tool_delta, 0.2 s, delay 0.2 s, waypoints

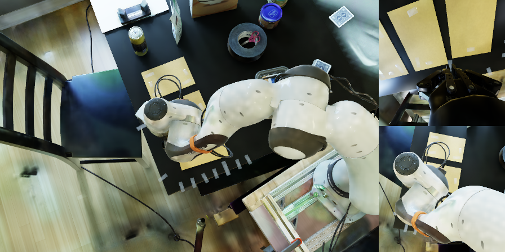R -109 1343 309, 0 100 1, 15 1 -99, 13. Camera 1383, -1 97 25, 100 1 0

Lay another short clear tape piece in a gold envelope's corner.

R526468513499500498490
